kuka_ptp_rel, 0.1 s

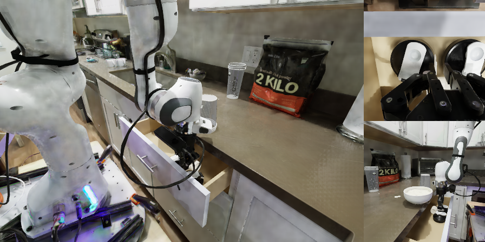R joints -34 14 14 -160 -23 171 3, 336 -94 -116, -5 0 -100, 1 100 0, 22. Camera -10 -486 380, 56 66 -49, 76 -64 1

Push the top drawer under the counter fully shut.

PTP_REL {A1 -0.19, A2 -0.11, A3 0.21, A4 0.02, A5 0.17, A6 -0.24, A7 -0.23}
GRIP(21.1)
